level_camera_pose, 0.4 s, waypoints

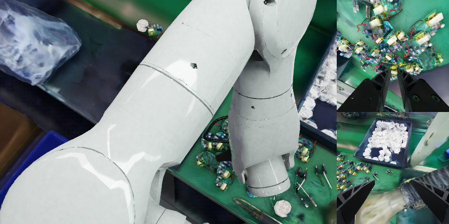R 556 576 12, 18 83 52, 94 1 -33, 89. L 202 738 194, 8 92 39, -95 19 -25, 21. Camera 805, 0 93 37, 100 0 0
R639644253518583552594501467089 L550684298508592539405519475021

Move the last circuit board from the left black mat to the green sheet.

L550687298507592539405518475000
